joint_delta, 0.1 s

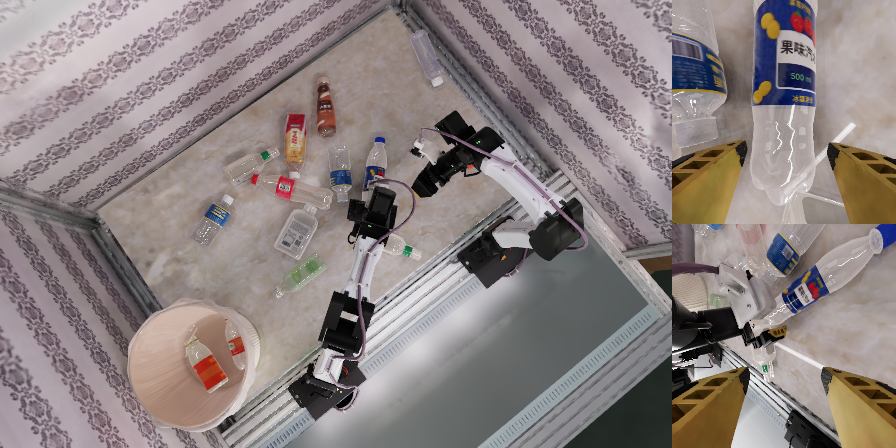R joints 0 79 64 -67 -35 -10, 253 -212 163, 14 57 -81, 25 -81 -52, 69. L joints -56 119 83 -26 -5 -8, 292 -91 38, 34 -32 -88, -71 -70 -2, 78. Camera 148 148 1368, 12 -9 -99, -61 -80 0

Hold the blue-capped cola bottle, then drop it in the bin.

R500500500500500500501 L511518515514517512499
